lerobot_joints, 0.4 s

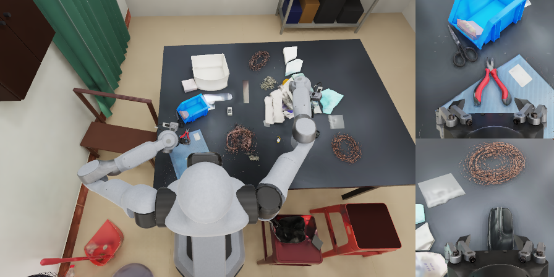R joints -159 -53 111 23 161 21 85, 539 -653 74, -28 -45 -85, -84 54 -1, 79. L joints 10 -35 38 -121 -121 39 -70, 461 142 55, 46 -12 -88, -27 -96 -1, 90. Camera -142 -8 1231, 46 -1 -89, -4 -100 -1
{"right_j1.pos": -158.6, "right_j2.pos": -52.6, "right_j3.pos": 111.1, "right_j4.pos": 22.5, "right_j5.pos": 161.5, "right_j6.pos": 20.6, "right_j7.pos": 84.9, "right_grip.pos": 88, "left_j1.pos": 9.8, "left_j2.pos": -35.3, "left_j3.pos": 37.6, "left_j4.pos": -120.8, "left_j5.pos": -120.5, "left_j6.pos": 39.0, "left_j7.pos": -69.6, "left_grip.pos": 100}

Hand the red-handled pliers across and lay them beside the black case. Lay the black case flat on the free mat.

{"right_j1.pos": -164.7, "right_j2.pos": -47.2, "right_j3.pos": 118.8, "right_j4.pos": 31.3, "right_j5.pos": 156.4, "right_j6.pos": 24.1, "right_j7.pos": 83.7, "right_grip.pos": 87, "left_j1.pos": 5.8, "left_j2.pos": -37.6, "left_j3.pos": 46.4, "left_j4.pos": -116.0, "left_j5.pos": -116.3, "left_j6.pos": 35.1, "left_j7.pos": -64.2, "left_grip.pos": 100}
